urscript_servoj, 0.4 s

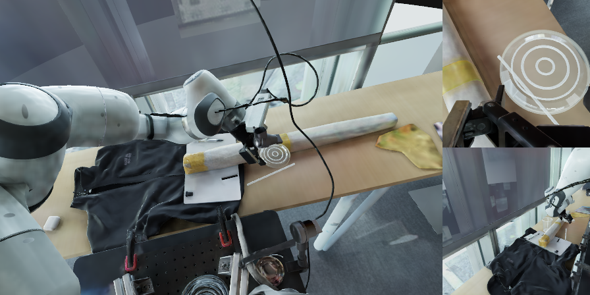R joints 34 67 -55 -108 30 140 -93, 520 -298 130, -27 -51 -82, -89 45 1, 86. Camera 44 -160 829, 61 0 -79, -16 -98 -12
servoj([0.6009, 1.1734, -0.9667, -1.8887, 0.5262, 2.4518, -1.6173])
rq_move(8)

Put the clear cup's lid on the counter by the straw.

servoj([0.5493, 1.2969, -0.8648, -1.9135, 0.6456, 2.5332, -1.5477])
rq_move(36)
